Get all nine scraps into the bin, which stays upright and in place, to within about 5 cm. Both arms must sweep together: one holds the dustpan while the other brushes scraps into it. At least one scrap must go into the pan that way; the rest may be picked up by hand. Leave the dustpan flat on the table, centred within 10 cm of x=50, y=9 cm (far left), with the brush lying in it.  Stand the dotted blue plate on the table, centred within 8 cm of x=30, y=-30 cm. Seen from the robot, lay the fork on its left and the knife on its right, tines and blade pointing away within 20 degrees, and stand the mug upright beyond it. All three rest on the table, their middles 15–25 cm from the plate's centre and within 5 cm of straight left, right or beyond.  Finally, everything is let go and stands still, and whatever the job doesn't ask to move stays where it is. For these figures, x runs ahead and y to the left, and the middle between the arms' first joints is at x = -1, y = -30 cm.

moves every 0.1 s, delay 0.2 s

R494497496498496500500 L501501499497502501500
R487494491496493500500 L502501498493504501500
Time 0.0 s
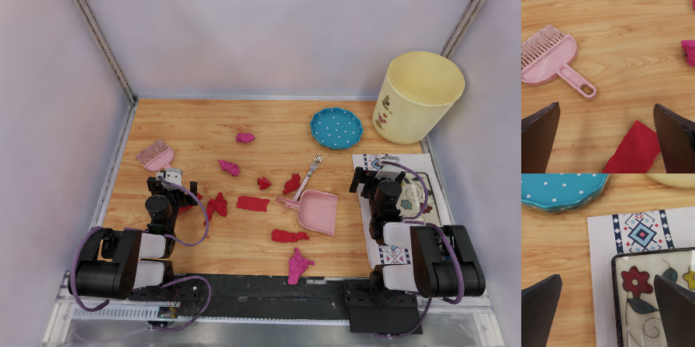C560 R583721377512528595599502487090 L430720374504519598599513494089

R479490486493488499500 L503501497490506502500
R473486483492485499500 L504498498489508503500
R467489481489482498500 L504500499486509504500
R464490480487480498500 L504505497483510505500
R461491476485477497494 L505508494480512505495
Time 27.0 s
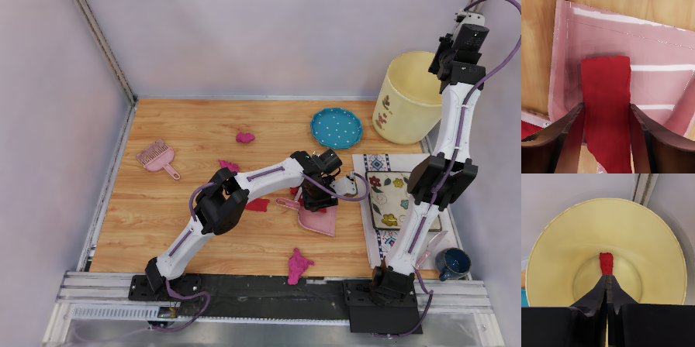C560 R628660438529539587595500469001 L540735357539592499499499400041

R501510502
R500502502
R500496502
R500495502
R498495501 L499499499499500499516
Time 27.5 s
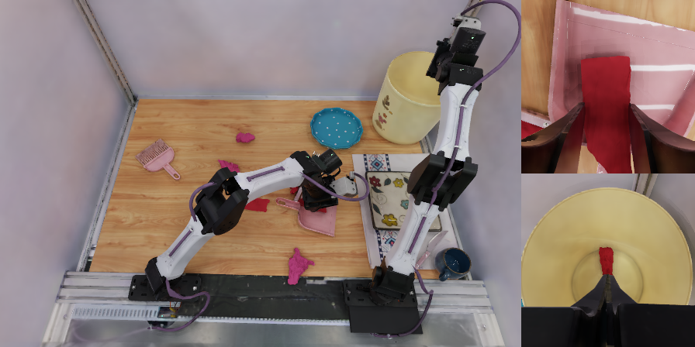C560 R628664438528542586595500469000 L540735357539592499499499400041

R496496500 L500499499499500499516
R491497497500499500500 L498486498499500499514
R487498493 L497474496
R477500488497498501500 L496464496
R468496483497498501500 L496455496
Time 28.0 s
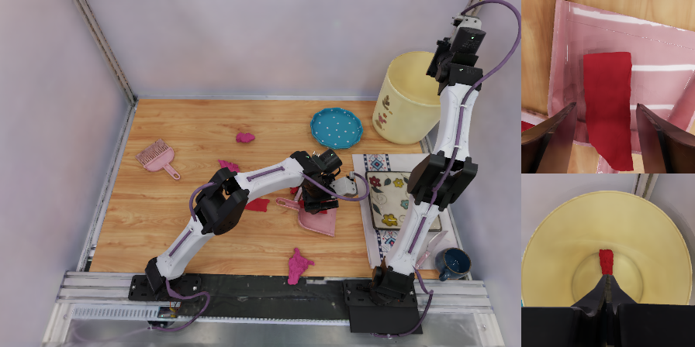C560 R628665438528542586595500469000 L540735357539592499499499400056

R452492476496497500500 L496456496
R439494468495496501500 L494462495
R429501461492497501500 L480471511499499498500
R424509457490498502500 L467477527499498496500
R428523454487501503500 L450478550499497492506
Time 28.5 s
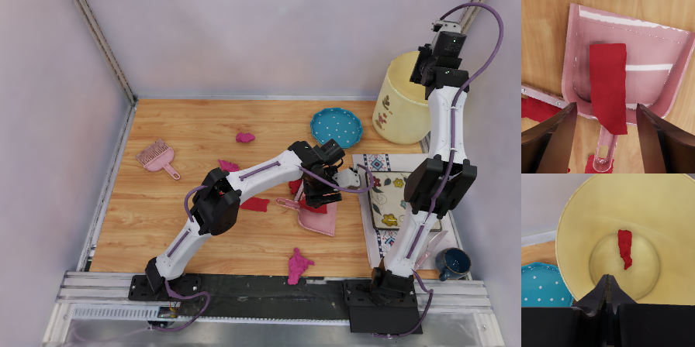C560 R614666433523547585597500474000 L540723357541591500499500400056

R433540452483505504500 L437479566500496489506
R441556451480509505500 L434485573501497487508
R447565450478511505500 L438490573502499485500
R450569449477513505500 L444499569503502484506
R452568449477514505500 L447506567503503484500
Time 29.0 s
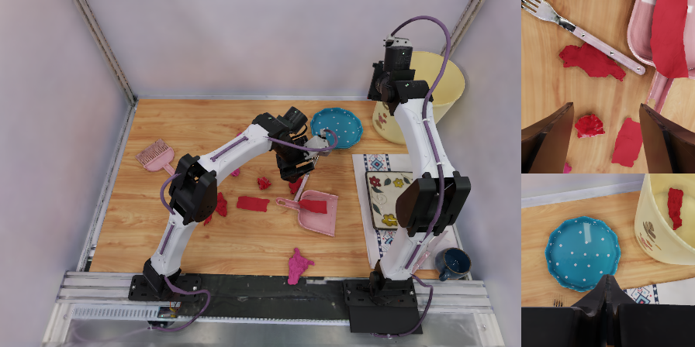C560 R579673418515558580598502481000 L520714379549587503511497401063

R452565448478515504500 L449515567504504483506
R452565448478515504500 L451524568503504484500
R453568447478515503500 L456533566503505484506
R453572447476515502500 L460536561503506485500
R456576449475515501500 L469532545502507488500
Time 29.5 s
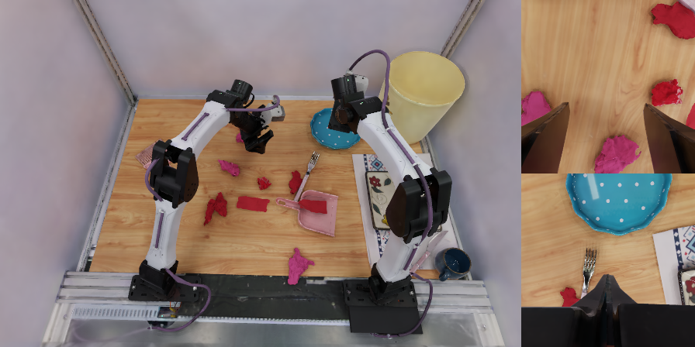C560 R554693403513576564596506473000 L496714407564577510518498402071

R459576449475514500500 L477525532501507490500
R466569452477513499500 L487519516499507492500
R471561454479512498500 L492516507498506493500
R476552460481510498500 L497515498497505495500
R480547462482509498500 L498515495496504497500
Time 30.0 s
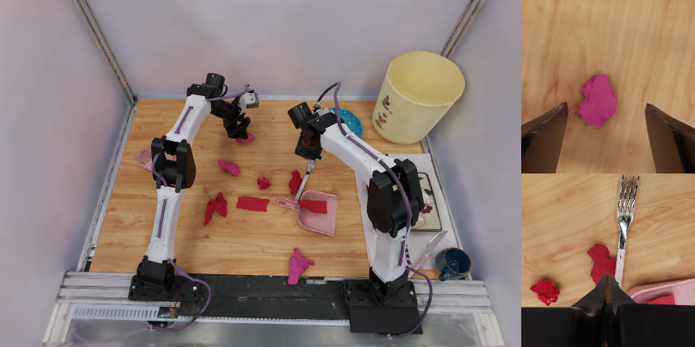C560 R533713391512587547593507464000 L484722427572568513517501401073

R492534470485507497500 L499514495496503498500
R501522477489506496500 L499514495496503498500
R508513483491504496500 L499514495496503498500
R510510485492503495500 L499515495496503498500
R511510486492502495500 L498514496497502498500
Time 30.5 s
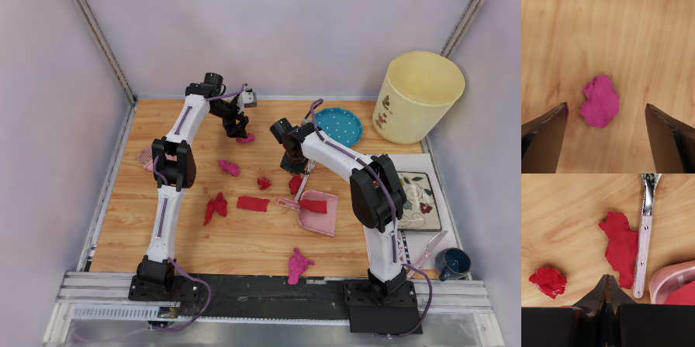C560 R523725383512593536590505457000 L484722427574566511515501401073

R511510486492501494500 L498509498
R510510487493501495500 L499503499
R508508490494501496500
R505505493497500497500
R503501496
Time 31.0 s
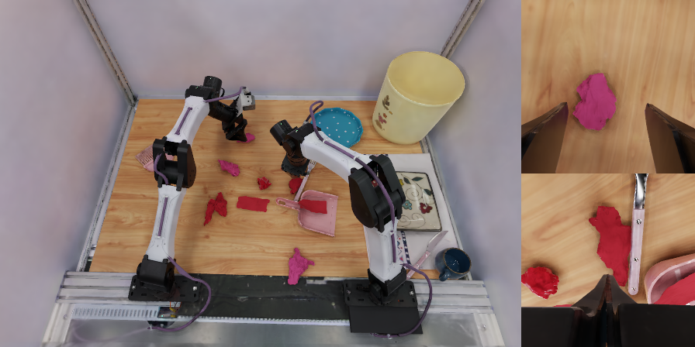C560 R524727380514594531589501455000 L483726426575565508513497401073

L501496502
L501494503
L501494502
L501494501
L501494501
